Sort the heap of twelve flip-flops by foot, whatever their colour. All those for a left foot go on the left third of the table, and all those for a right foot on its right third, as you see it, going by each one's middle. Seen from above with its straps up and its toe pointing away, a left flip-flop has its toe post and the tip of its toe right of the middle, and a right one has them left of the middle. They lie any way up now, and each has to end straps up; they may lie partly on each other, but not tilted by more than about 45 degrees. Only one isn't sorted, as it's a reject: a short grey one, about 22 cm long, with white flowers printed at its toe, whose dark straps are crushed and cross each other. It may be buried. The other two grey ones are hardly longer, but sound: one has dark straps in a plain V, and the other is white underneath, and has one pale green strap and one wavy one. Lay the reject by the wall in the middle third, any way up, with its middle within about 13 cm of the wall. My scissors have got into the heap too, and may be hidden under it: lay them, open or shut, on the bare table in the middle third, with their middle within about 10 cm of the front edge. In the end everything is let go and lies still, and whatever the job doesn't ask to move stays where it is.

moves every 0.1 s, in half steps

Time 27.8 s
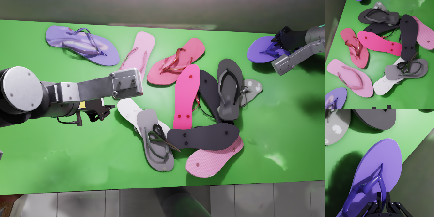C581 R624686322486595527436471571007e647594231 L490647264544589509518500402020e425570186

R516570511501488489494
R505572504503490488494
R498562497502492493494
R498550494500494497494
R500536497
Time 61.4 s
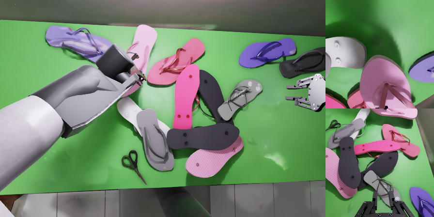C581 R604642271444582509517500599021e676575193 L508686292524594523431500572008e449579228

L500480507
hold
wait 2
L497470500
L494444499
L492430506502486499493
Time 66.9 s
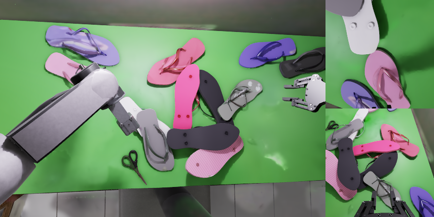C581 R601643270445583511519500598027e676576193 L475682283483596524423502437020e437585212

R444524460496504498506 L505450464494472479500
R444526460495506496500 L506450462494474476500
R442526461498506497500 L503452468496472478500
R441526460498506497500 L502456470494472479500
R441526460495506496500 L501466479494472479500
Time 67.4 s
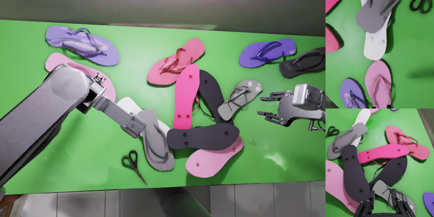C581 R588649261448585513527501596031e676577195 L477671274498599515443511419020e431580202

R441526460495504496500 L499474486494472479500
R442528461496504498500 L499478486494472479500
R441528460496504498500 L500478487496470478500
R441530460495504496500 L499480486494470476500
R441528460496504498500 L499480486493472478500
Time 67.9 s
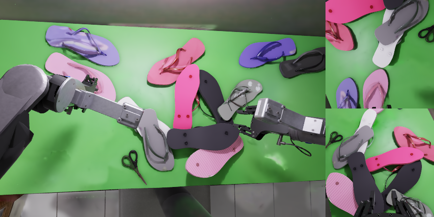C581 R574656253452587514534503594031e672582202 L478665269516598510469515406020e428578194

R439528461496506498500e478542534 L499480486493472480500
R441528460496506498500e475546537 L499480486494470479500
R439528456496504498500 L498480484494470479500
R441528460495504496500 L498482484493472480500
R439528461496504498500 L501482484493472478500
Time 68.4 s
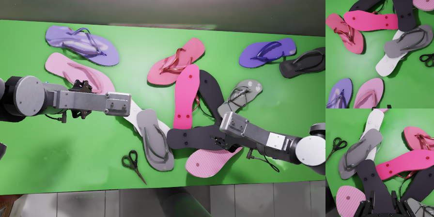C581 R560664245456589516541504591031e665592212 L479659265534594510497512401020e426576186

R439528461497506500500 L499482483493472478500
R440528458494506499500 L497482482493470480500
R438526459494504499500 L498482484493470480500
R443526466496506498500e446536539 L498484481494472479500
R449526466496506498500e447530536 L497486480494472479500
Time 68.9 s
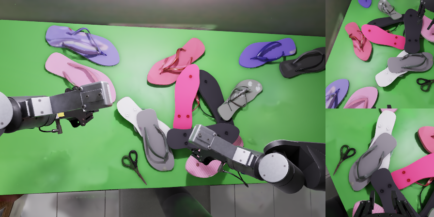C581 R547671236459590516548506588031e654604220 L480653261549586516525504403020e424574176

R462520476498504497500 L498494474493482488500
R469514483498506497500 L500500470495492496500
R475514484498508497500 L501502482
R475514484496508498500 L500504493
R475514484495506496500 L499506498
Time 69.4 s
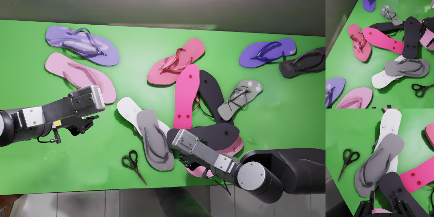C581 R540674232463592517554506584031e644610224 L480652257552584517530500405020e424572171

R476514486495506496500 L499506498
R476514486498508497500 L498504497
R476516486498508497500 L498504497
R474516482496506498500e465510514
R476516486496508498500e465504517
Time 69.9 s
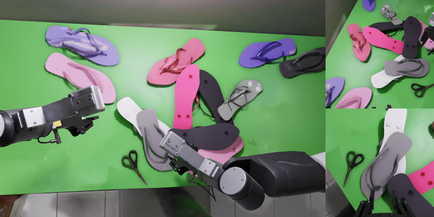C581 R535678229467593516560508579031e636615226 L480652257552584516530500405020e424572171

R480516490498506497500
R478516491499506496500
R477516490498508497500
R476518486496508498500
R488512491e477488520
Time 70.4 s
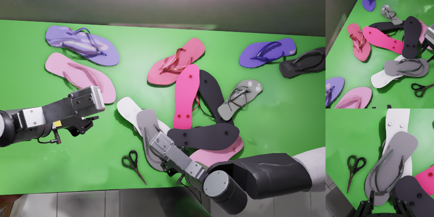C581 R530682226471594516566508575031e628617228 L480652257552584516530500405020e424572171

R488512491498502497500e477480526
R488510501500504497500
R486510498
R493506498499502498500e482484516
R494506495e481478522
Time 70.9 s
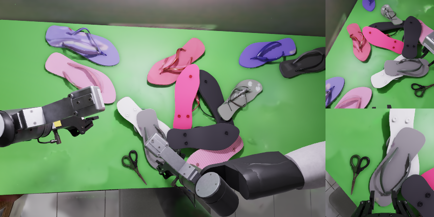C581 R528684225473595515568508573031e624615231 L480652257552584516530500405020e424572171

R490506503
R489510499
R489510496
R494506495e485486514
R498502497e490484513
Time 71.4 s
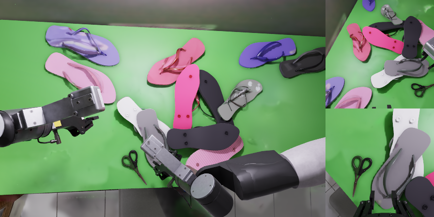C581 R526686224473595515568508573031e621613233 L480652257552584516530500405020e424572171

R499498506
hold
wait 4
R496524505
R495546509
R495552506
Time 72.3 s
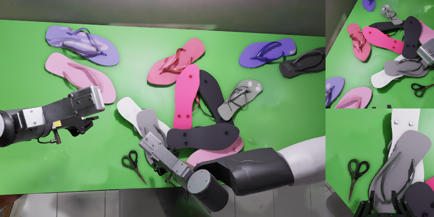C581 R525692226472595516568507573031e620613234 L480652257552584516530500405020e424572171

R494546502
R494532502
R496524501
R496520501e485498504
R494520499e485498504
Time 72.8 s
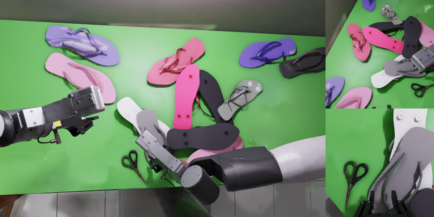C581 R523699227473595515568508573031e617615233 L480652257552584516530500405020e424572171

R495518504
R495518504
R498512501500500500468
R500506497500500500468
R499502498500500500482
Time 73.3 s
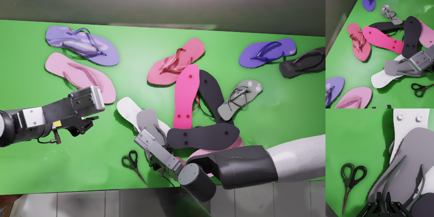C581 R522702227473595516568507573007e616615233 L480652257552584516530500405020e424572171

R499502498500500500493
R500500497500500500493
R500500497500500500493
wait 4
R494494499
R489488499
R485464497
R483440498
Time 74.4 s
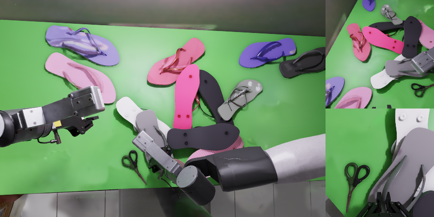C581 R521698226474595515568507573007e615615233 L480652257552584516530500405020e424572171

R484426502
R489424506
R494454505
R495484506
R501498504
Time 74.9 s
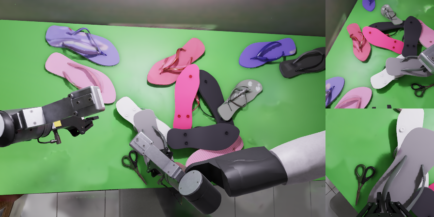C581 R519687226473595516568508573007e615612236 L480652257552584516530500405020e424572171

R501498504
R501498504
R501498504
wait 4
R516478505
R533454507
R541446514500502500494
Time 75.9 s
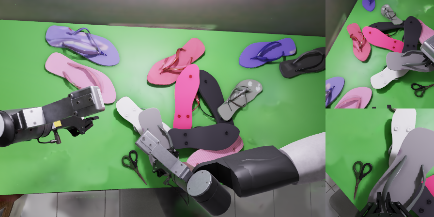C581 R524681227473595515568508573007e619608237 L480652257552584516530500405020e424572171

R544448514498504501494e541442521
R553460517498506501494e551438517
R563472522500504500494
R567488519497504500494
R569494518497506500494
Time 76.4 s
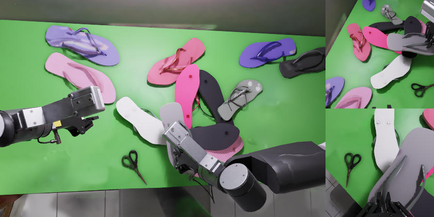C581 R538673231473595514571510570007e634598237 L480652257552584516530500405020e424572171

R569502518497506500494
R571506516496504501494e569468472
R571508516497506500494e568470468
R573508519499506498494
R569510515494504499494
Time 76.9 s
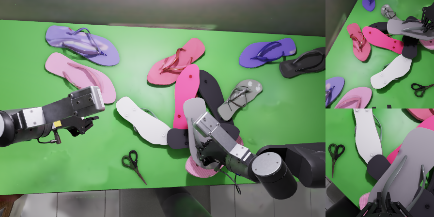C581 R555675234473595512573512567007e651591228 L480652257552584516530500405020e424572171

R571510516494506499494
R572510518497508500494
R572510515497506500494
R571510513497506500494
R569510515497506500494e545492440
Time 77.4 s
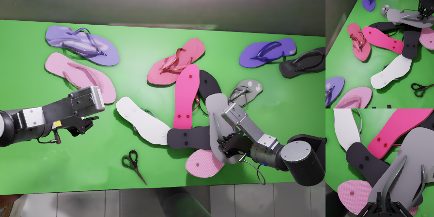C581 R573677239473596510575514564007e664586215 L480652257552584516530500405020e424572171

R569510515496506501494e539492439
R569512515494508499494
R573512517496508498494
R572510518497506500494
R573510517497506500494
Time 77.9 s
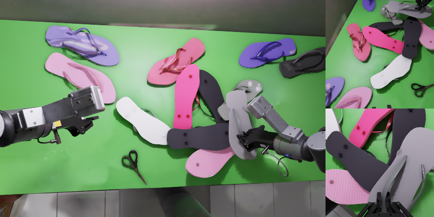C581 R590679242473596508577517561007e672582202 L480652257552584516530500405020e424572171

R573510517496508501494
R573510517494508499494
R575512518496506498494
R571510516497506500494
R572510515497508500494
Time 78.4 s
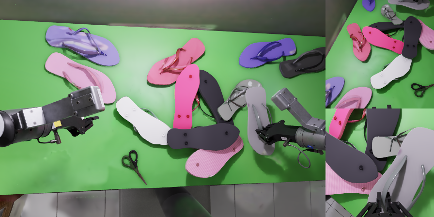C581 R607681246472596506580519557007e676579193 L480652257552584516530500405020e424572171

R571510516497506500494
R572510518496506498494
R573510517494506499494
R572510515496506501494
R573512517497508500494
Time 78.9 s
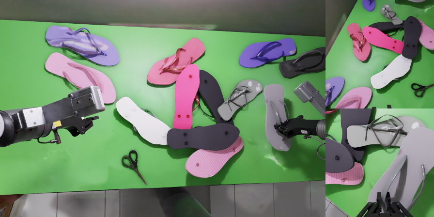C581 R625683250472596504582522553007e677577188 L480652257552584516530500405020e424572171

R571510516497508500494
R571510516497506500494
R571512516497506500494
R571516516497506500494
R569518515497506500494
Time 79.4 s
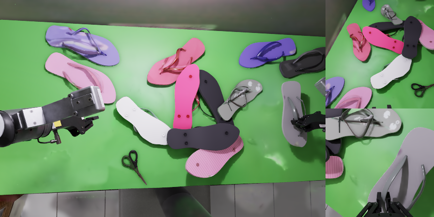C581 R642686254472596503584523548007e677577188 L480652257552584516530500405020e424572171

R564528514494506499494
R557538512494504499494
R538556506497504500494e491528527
R521568501496504501494e489536529
R505562491493502500494
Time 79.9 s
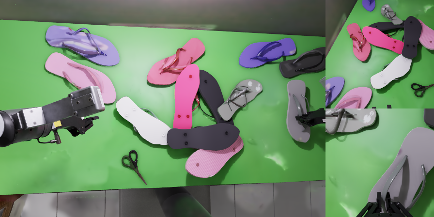C581 R653697256472596501586525544007e676582193 L480652257552584516530500405020e424572171

R501548492
R496536498
R498532497
R499520496500500500516
R500508497500500500516
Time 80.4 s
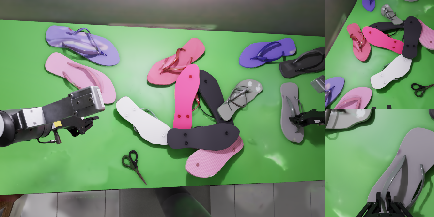C581 R652704256472596501586525544014e674585197 L480652257552584516530500405020e424572171

R500504497498500501512
R500504497
R499504498
R498504497
R498502497
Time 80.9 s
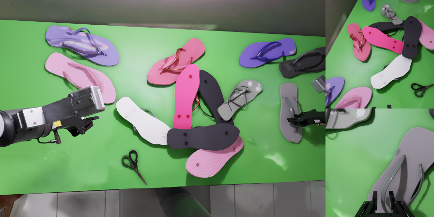C581 R652704256472596500586525544021e674585196 L480652257552584516530500405020e424572171

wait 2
R510460500
R520418500
R522394509
R511390511
R503432510
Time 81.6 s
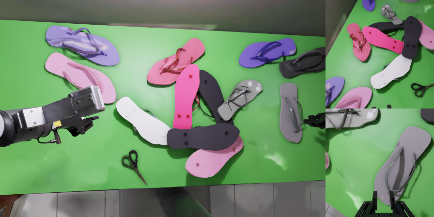C581 R655685255472596499586526544021e677578189 L480652257552584516530500405020e424572171

R503474510
R501496502
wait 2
R479480506506494501500 L503522498494490489505
R457464513510486503500 L505544496487482480505
R446454519511484504500 L502560493482478476500
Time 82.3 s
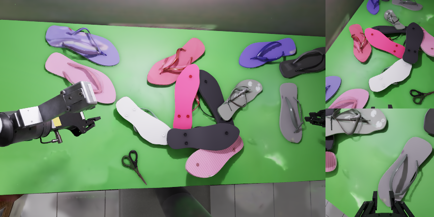C581 R650680257471596502583525550021e677577186 L481657257558579517539491408025e424573172

R448454517509484505500 L504560495483478475500
R448452517509484505500 L501558492483478478500
R449452519511484504500 L501556492482478476500
R451452518512484506500 L502546496482478476500
R449452516512484506500 L499538496483478478500
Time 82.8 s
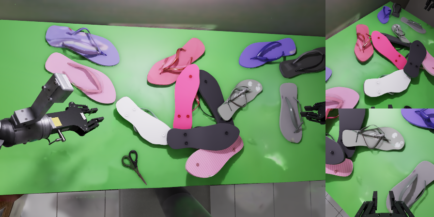C581 R637668261466594505574524564021e678576186 L481669256571567520552468421025e425576178

R451450518511484504500 L502532496484478477500
R449448516511482504500 L501532494482478476500
R452452517511482504500 L502532493482478476500
R454456515510482507500 L504532495484478477500
R463464514510482507500 L504532492484480477500
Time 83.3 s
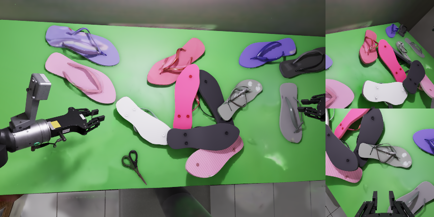C581 R625657264460592507562521576021e678575186 L482676257580553528558445440025e426581183

R473474511511484504500 L502532493482480476500
R476478508511484504500 L504532495482478476500
R478478507511482504500 L504532495484478477500
R479478509511484504500 L505532494483480475500
R479478509509484505500 L505532494483480475500
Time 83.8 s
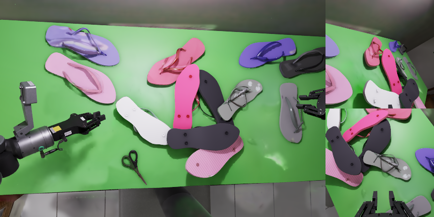C581 R620651266455589509549516586021e678575186 L482683257584539538553424461025e428588188

R478480507509482505500 L506532495483478478500
R477480510511484504500 L508532494482478476500e511542501
R479480509511484504500 L512530496483480475500e513544500
R478478507509484505500 L511528501485478474500
R476480508509484505500 L514528502491486485500
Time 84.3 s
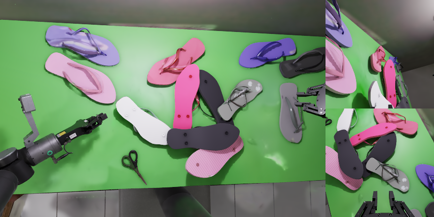C581 R614647267450586510535510593021e677575187 L483690257582528550541410482025e431597189

R476480508511482504500 L517528502495496494500
R476482508511484504500 L510512507
R477482510511484504500 L504502505
R486490505507490502500 L501496504
R486492505505492504500 L502496503
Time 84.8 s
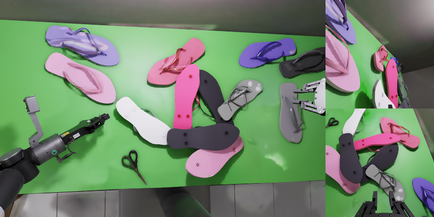C581 R609643269446583510523503597021e677575189 L485693257582527550540410484025e432600190

R483492508505490504500 L502496503
R483494508505490504500 L502496503
R491496505504494502500
R492498503
R486500505
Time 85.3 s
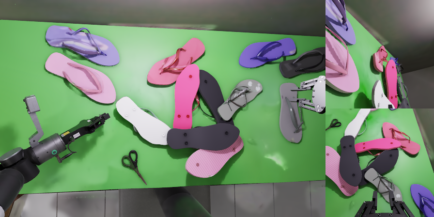C581 R607642270444582509518501598021e677575191 L485693257582527551539409484025e432600190

R482500506
R484498505501498502500
R490498503
R496498501
hold
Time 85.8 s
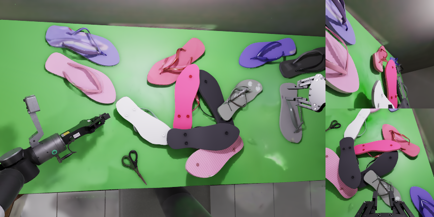C581 R605642270443582509517500599021e676575192 L485693257582527551539409484025e432601191

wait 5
L520516513
L538532526
L540528525
L529516518
L519510515
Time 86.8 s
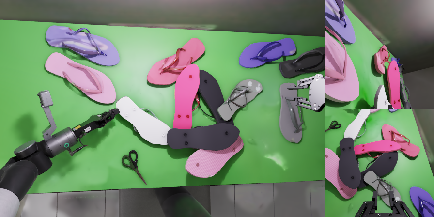C581 R604642270443582509517500599021e676575192 L492697262582526550539409484025e436606194

L519508515
L518506514
L518506514
L510504510503500500475
L502502506503500500475
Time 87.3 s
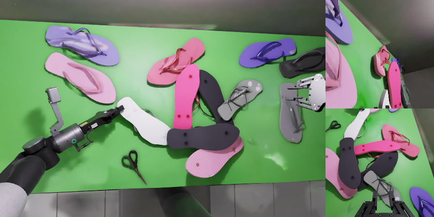C581 R604642270443582509517500599021e676575192 L496699264582526550538409484011e437608196

L498502501500500500487
L498502501500500500492
L498502501500500500492
L497502500498500501492
hold
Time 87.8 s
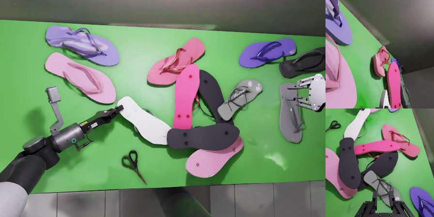C581 R604642270443582509517500599021e676575192 L496698265583525550538409484008e438608196

hold
L496500508
L494498515
L487494533e504506502
L481488547e508508507
